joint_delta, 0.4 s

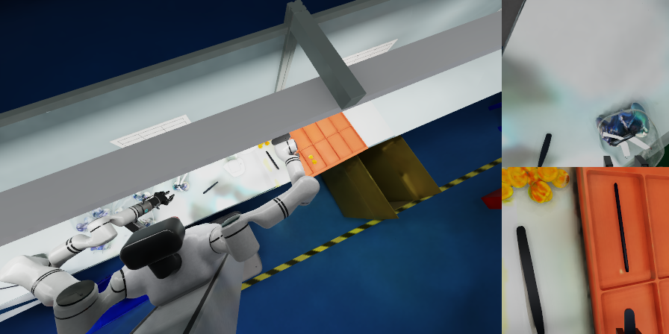R joints 9 55 -114 -67 -113 -66 174, 219 -638 85, 0 -34 -94, -3 -94 34, 11. L joints -37 -72 137 125 130 56 -27, 292 79 133, 30 -44 -85, 82 57 0, 29. Camera 49 -291 1020, 23 -10 -97, -39 -92 0

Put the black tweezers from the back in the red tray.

R523568534736506588253489 L500500500500500500500501
